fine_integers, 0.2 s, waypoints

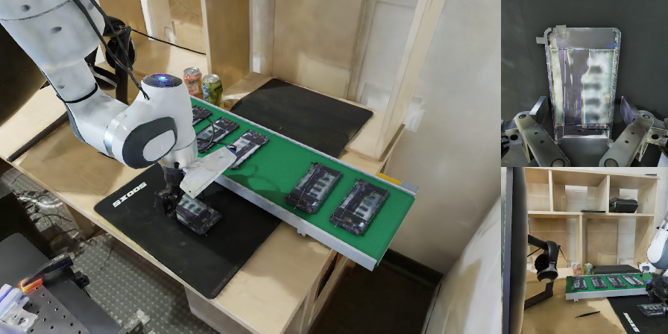R 458 -10 11, 1 0 -100, 100 -2 1, 88. Camera 102 -468 646, 60 44 -67, 59 -81 -1
45827,-1027,1104,22362,22012,75,8791

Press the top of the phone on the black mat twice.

45648,-962,2800,24187,20064,-1,8836
